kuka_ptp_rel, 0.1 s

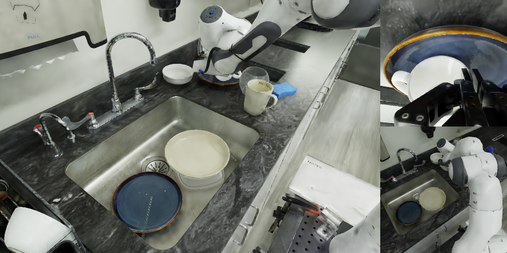R joints -29 41 3 -90 -50 147 80, 682 -399 54, 18 -53 -83, 94 34 -2, 8. Camera 205 449 542, 44 -63 -64, -80 -60 5

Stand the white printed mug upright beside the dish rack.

PTP_REL {A1 -0.04, A2 -0.01, A3 0.00, A4 -0.04, A5 0.02, A6 0.12, A7 0.10}
GRIP(0.1)
